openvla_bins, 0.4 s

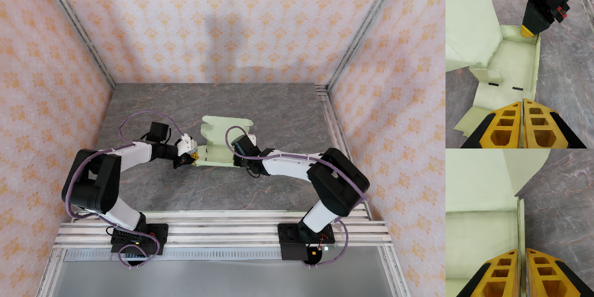R 77 35 913, -17 -7 98, 98 10 18, 6. L -109 36 872, 80 18 57, 17 85 -50, 0. Camera 851, 0 -49 -87

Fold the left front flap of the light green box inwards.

127 128 127 129 128 128 0 122 132 133 126 127 129 0
